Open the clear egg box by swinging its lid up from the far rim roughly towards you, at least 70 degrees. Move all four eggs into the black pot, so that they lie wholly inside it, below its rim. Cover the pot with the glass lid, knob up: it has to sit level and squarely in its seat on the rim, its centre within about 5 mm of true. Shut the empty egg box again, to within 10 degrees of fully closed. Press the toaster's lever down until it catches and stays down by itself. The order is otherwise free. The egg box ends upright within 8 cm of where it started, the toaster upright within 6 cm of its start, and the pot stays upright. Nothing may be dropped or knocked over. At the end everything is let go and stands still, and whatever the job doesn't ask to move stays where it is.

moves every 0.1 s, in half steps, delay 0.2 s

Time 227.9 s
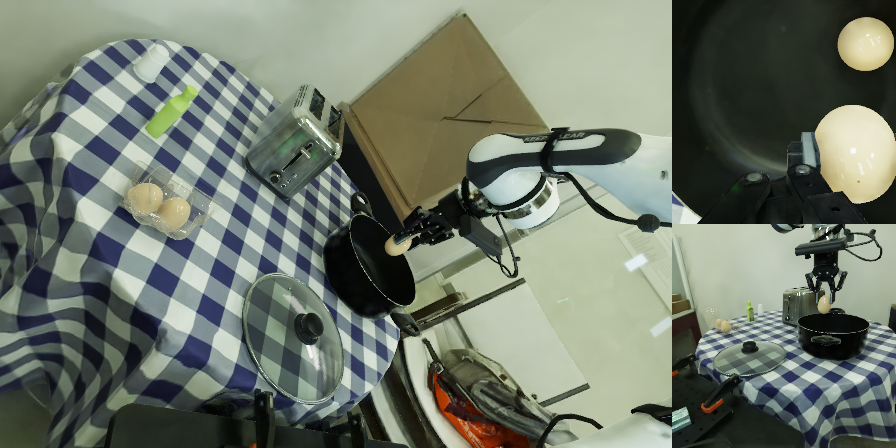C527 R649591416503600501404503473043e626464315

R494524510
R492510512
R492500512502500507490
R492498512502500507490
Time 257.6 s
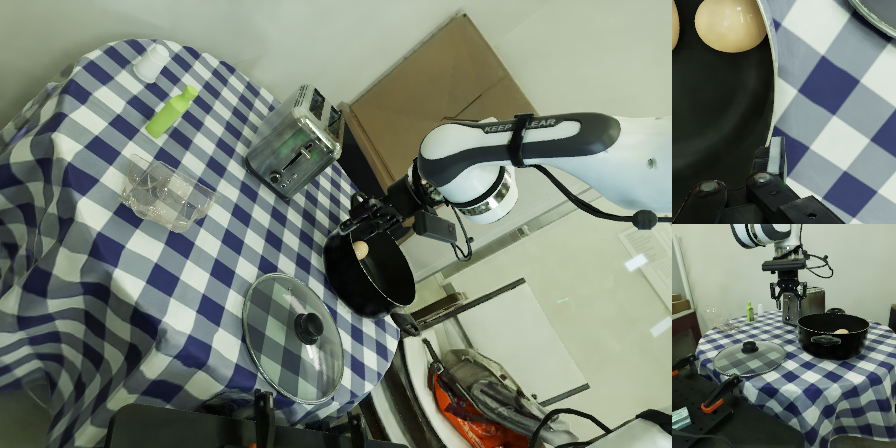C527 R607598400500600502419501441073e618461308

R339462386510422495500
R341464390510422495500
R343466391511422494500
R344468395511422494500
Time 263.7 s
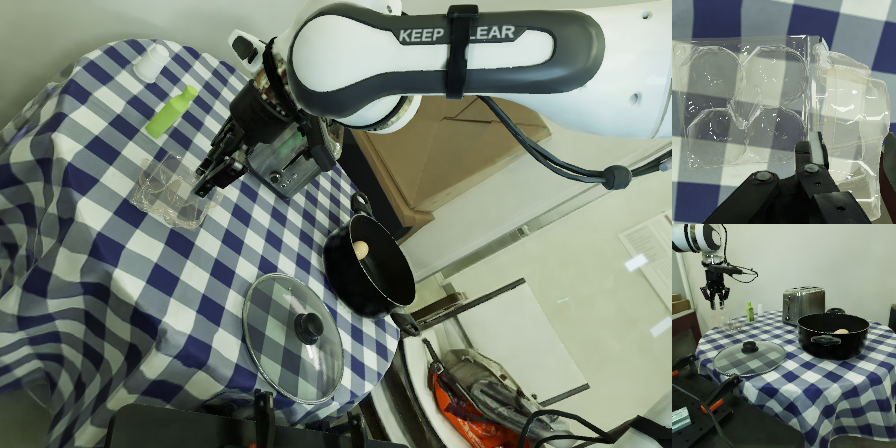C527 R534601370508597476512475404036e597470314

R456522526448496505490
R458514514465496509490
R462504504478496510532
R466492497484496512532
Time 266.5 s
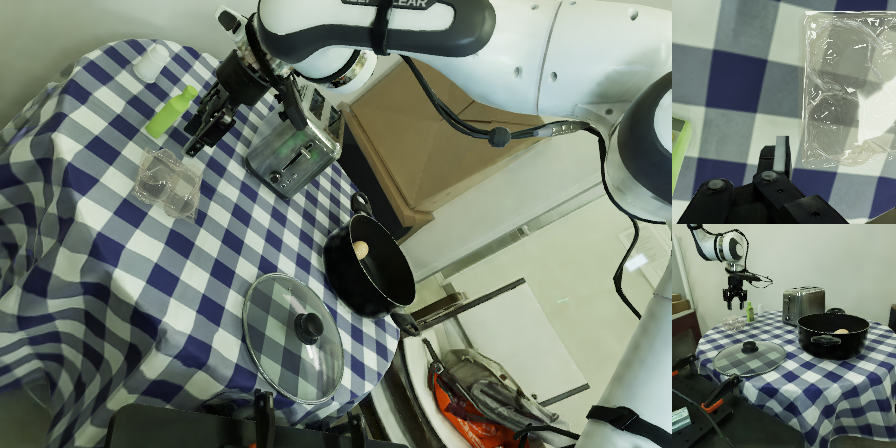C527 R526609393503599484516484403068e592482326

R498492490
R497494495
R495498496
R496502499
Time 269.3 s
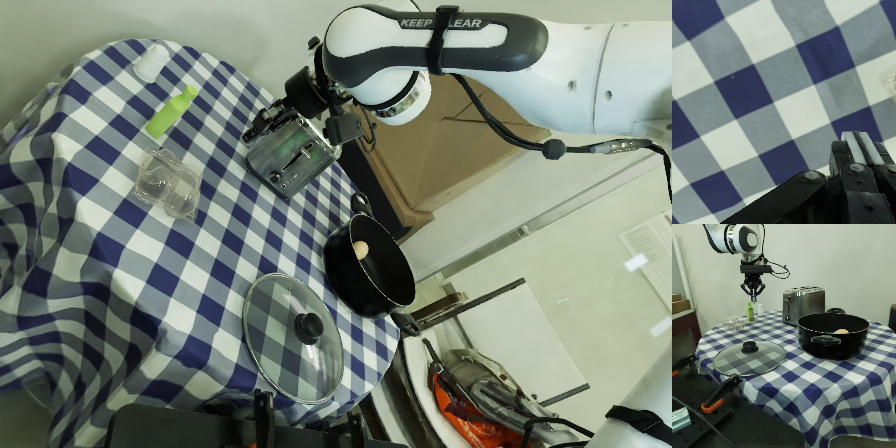C527 R550597415490599506438499422000e601472320

R589446547523590507500
R587446547523590507500
R588446548523590507500
R587448550522588506500
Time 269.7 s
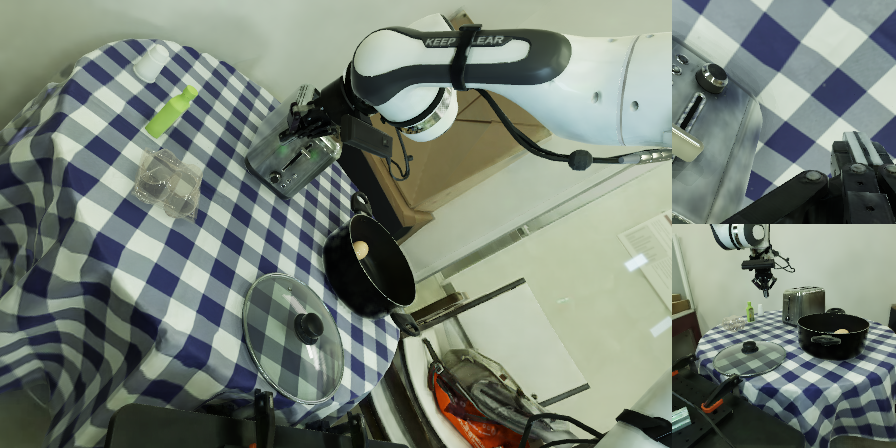C527 R562591424492598519412502452000e603469317

R587448550522588506500
R569468542519572503500
R555486535514556502500
R532514528511534499500
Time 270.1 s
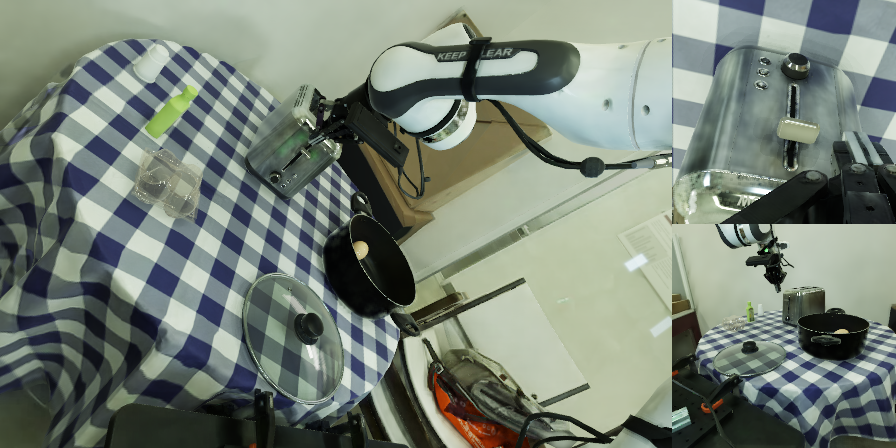C527 R575585433499595530400501494000e603468315

R519538527507518498500
R510538522505508497500
R505528518505504497500
R504510517505504497500
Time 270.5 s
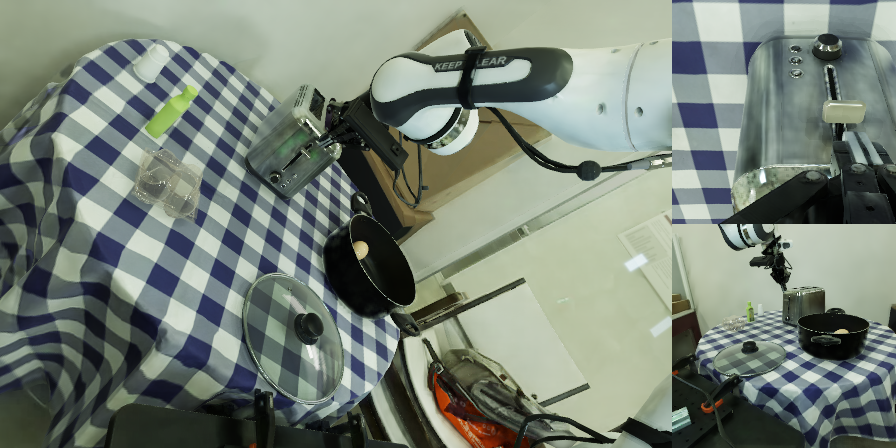C527 R578588435502595532400499507000e601469316

R502498515505502497500
R502492515
R504492514
R504496511
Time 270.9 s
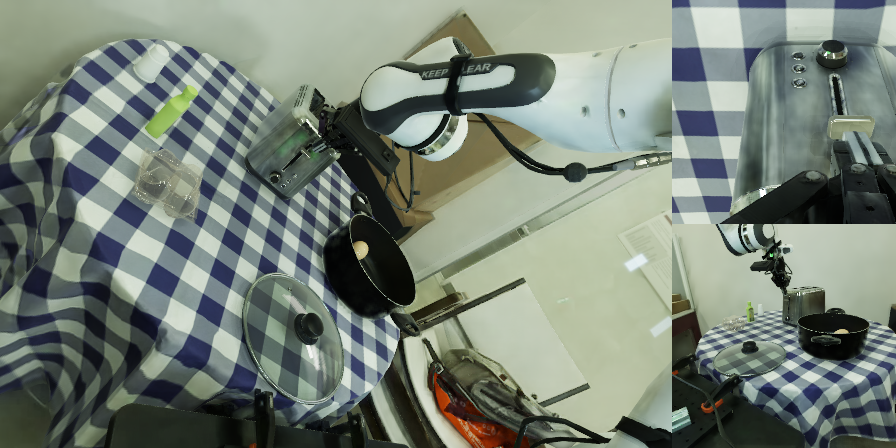C527 R578589436502595533400499507000e600470317

R502500507
hold
R497502500
hold
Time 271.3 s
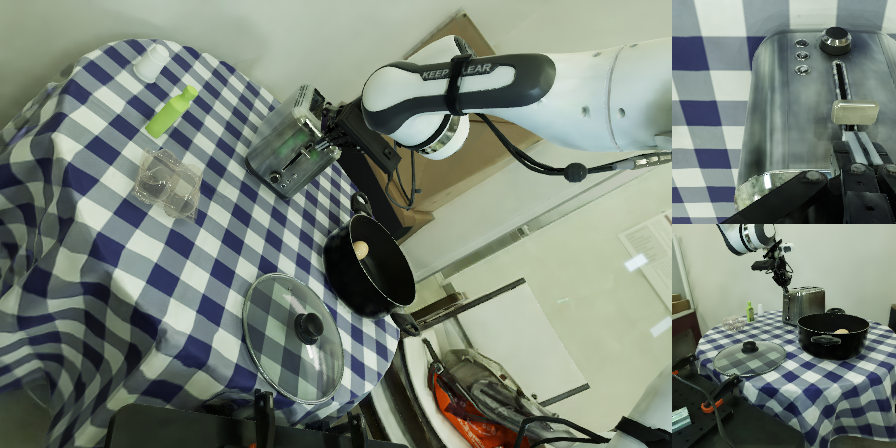C527 R579589437503594534400500508000e600470317

hold
hold
hold
hold
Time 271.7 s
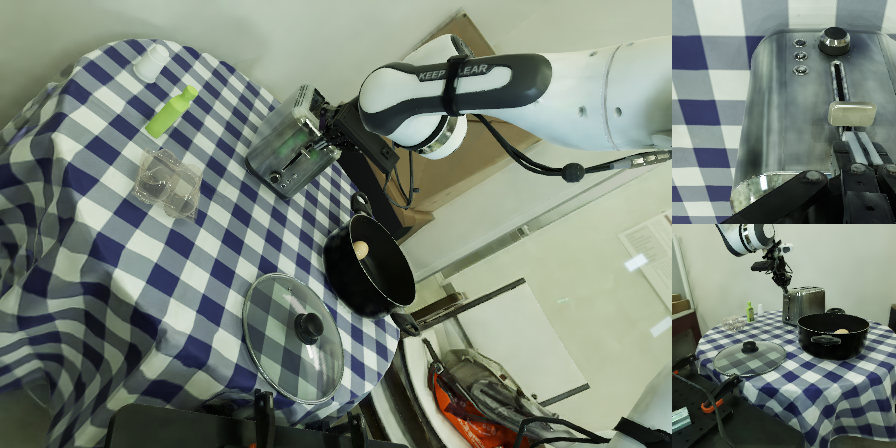C527 R579589437504594534400501508000e600471317

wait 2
R497508500
R497514500
R496522502
R493528505
R493530505
R492532503
R492530503
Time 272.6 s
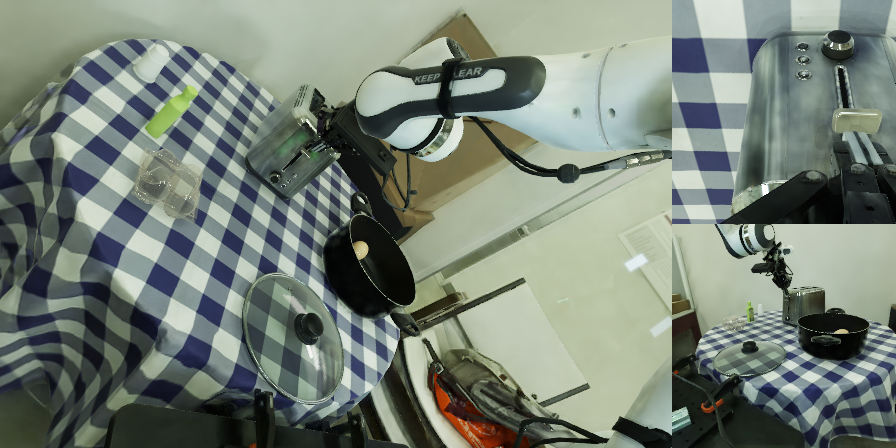C527 R579592437504594534400502508000e599472318

R492530503
R490530502
R492530501
R492536501
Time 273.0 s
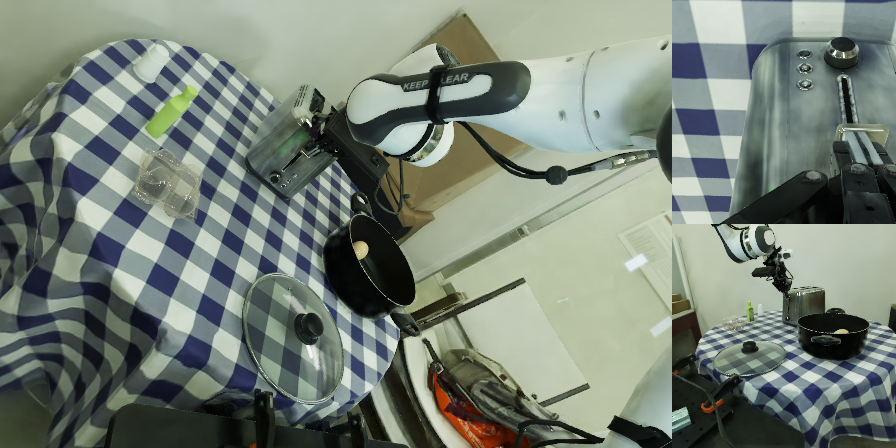C527 R579595438505594535400502507000e598473320

R493540499
R493542499
R493544499
R493544499498502506500
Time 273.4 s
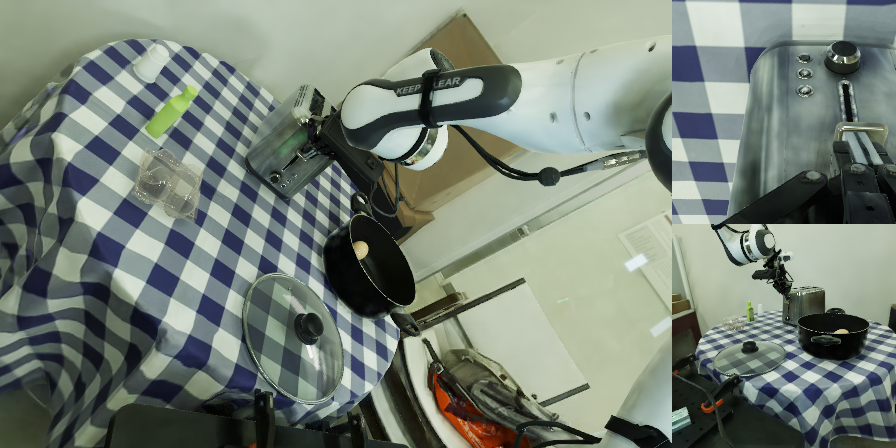C527 R579598438505593535400503507000e597475321

R493544499498502506500
R493542499498504506500
R493542499498504506500
R493546499496504505500
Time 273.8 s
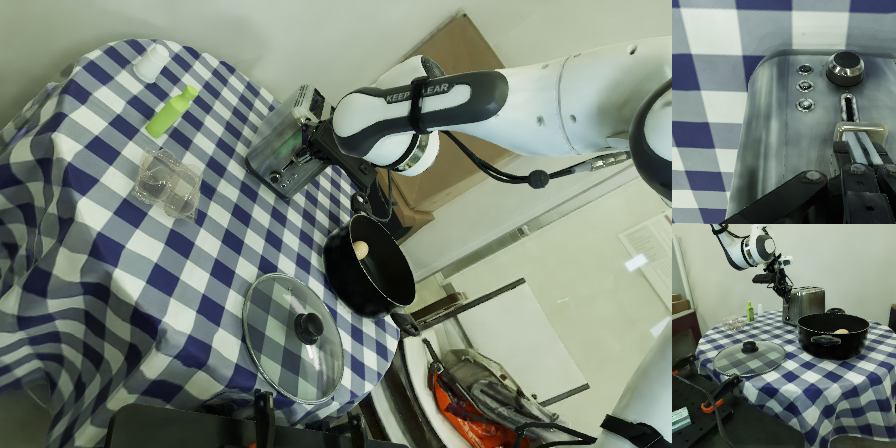C527 R579602438505593536400503507000e596477323

R493550499496502505500
R494554498496502505500
R494558498496502505500
R493558496496502505500
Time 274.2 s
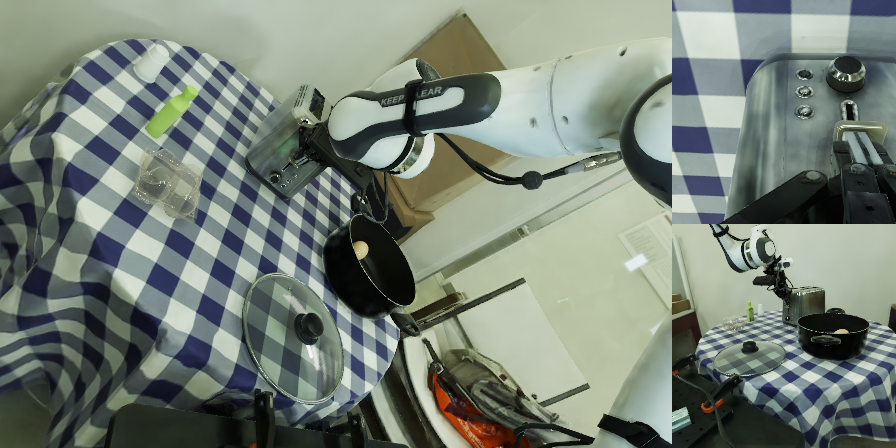C527 R579604438505593536400503507000e595478324

R493558496496504505500
R493554496496504507500
R493552496496504507500
R494552495495504506500
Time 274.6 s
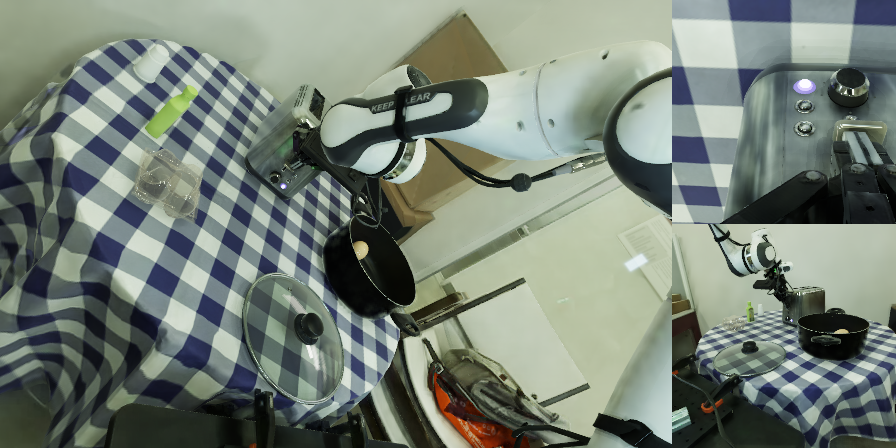C527 R579607438505593536400503507000e595480325

R500500500500500500500
hold
hold
hold
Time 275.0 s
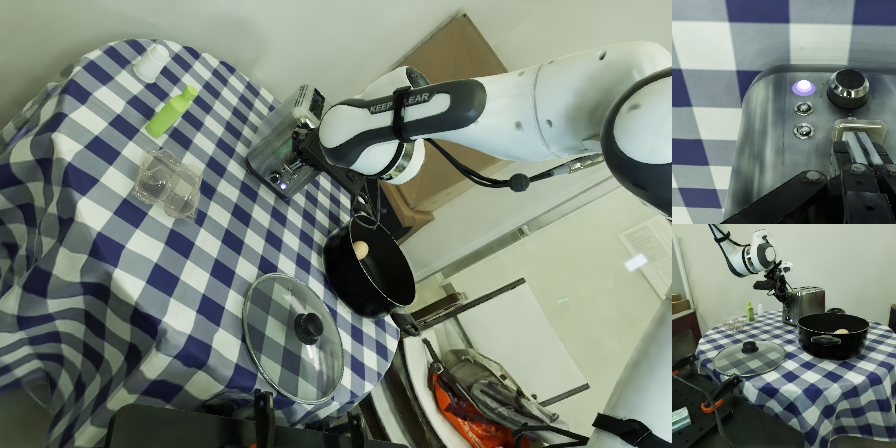C527 R579607438505593536400503507000e595480325

hold
hold
R499486492497502503540
R497470482495504506540
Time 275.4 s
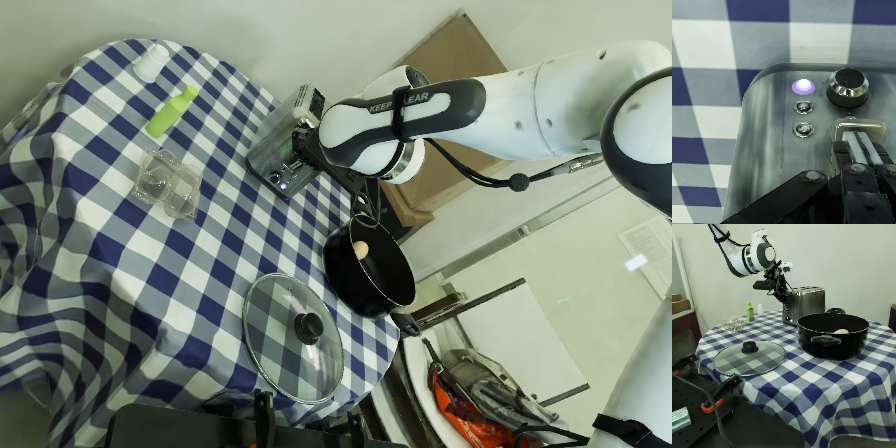C527 R578607438505593536400503507002e594480325

R511470448491502508540
R527472412486500507540
R550478358479498506540
R569482313472494505540
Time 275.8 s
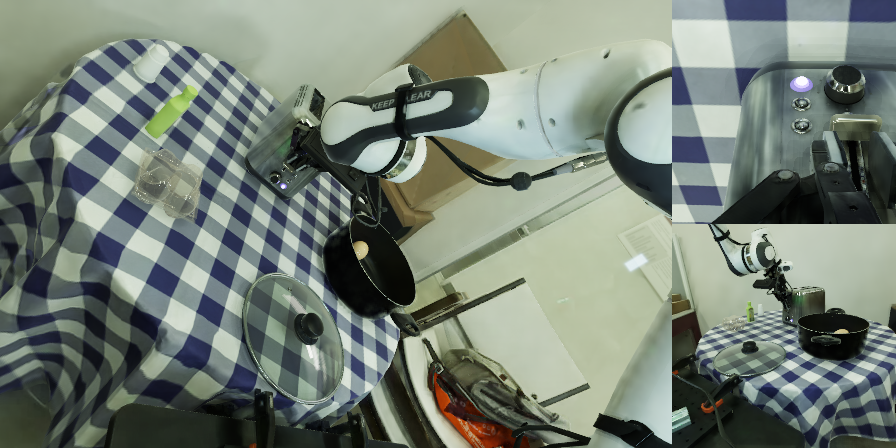C527 R579606437505593535400502509029e596477323

R578482284469492505535
R583480269469490505526
R581478262471490506517
R579476261471490506509
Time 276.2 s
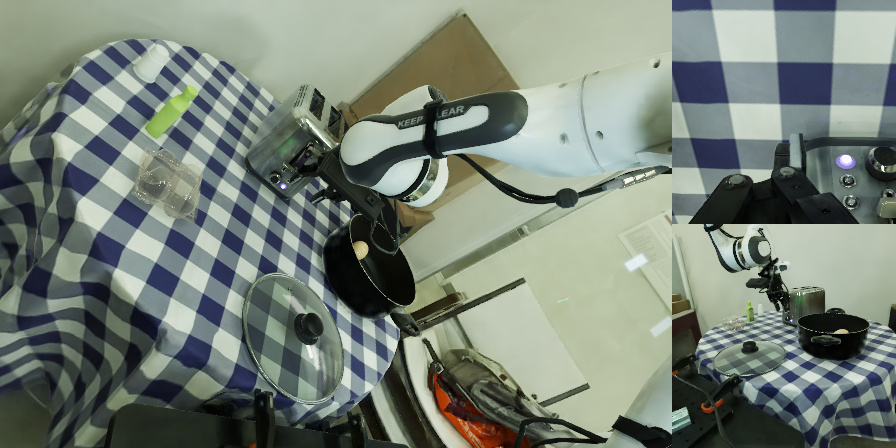C527 R591607411505597523400503508068e603467314

R580476264472488507500
R580476267472488507500
R573476287476488506500
R564478306479488506500
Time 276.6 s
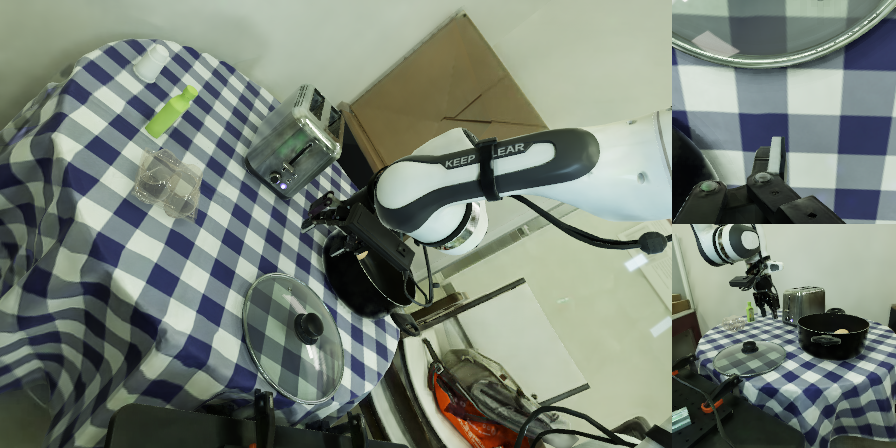C527 R601607385503599511400502506073e612459302

R545490348485490505500
R532504385488490505500
R519526424492492503500
R512546452495492503500
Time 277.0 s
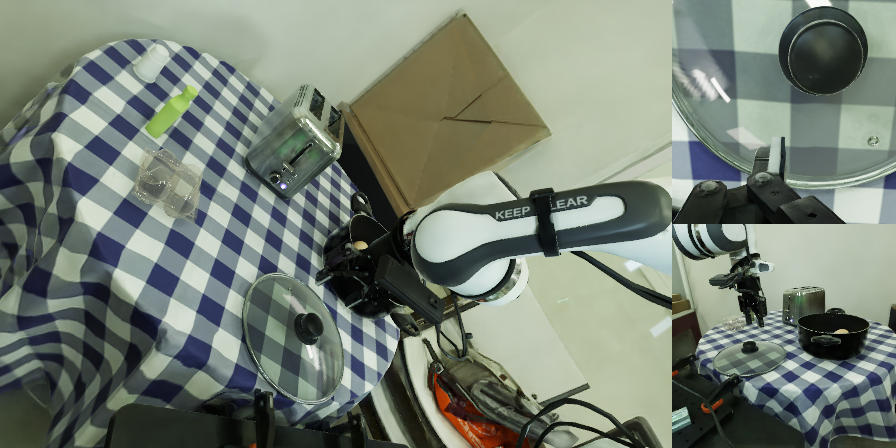C527 R609607363501600502400501504073e621454292

R505538473499494502500
R505530483499494502500
R501518487
R495508490
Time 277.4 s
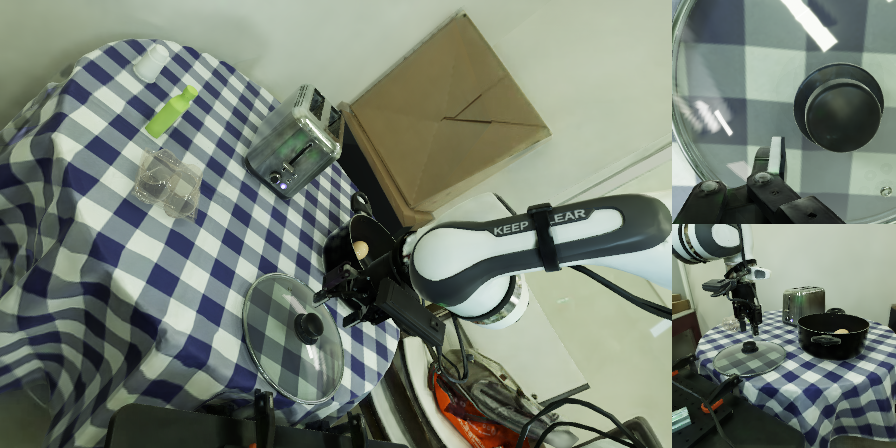C527 R611612359501600500400501503073e621454293

R494502492
R491500492
R494500492
R497500492
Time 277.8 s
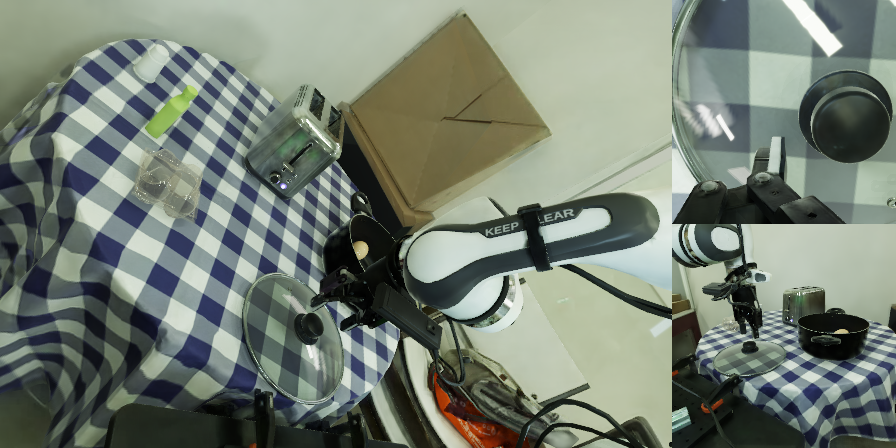C527 R611613358501600500400501501073e620455294

R501500493
R502500494
R503498497
hold
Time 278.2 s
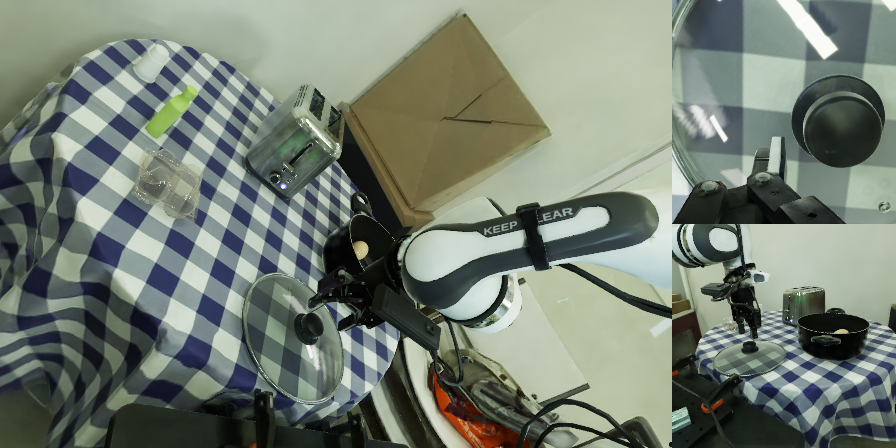C527 R610613357500600500400500500073e620455294

hold
R502496501
hold
hold
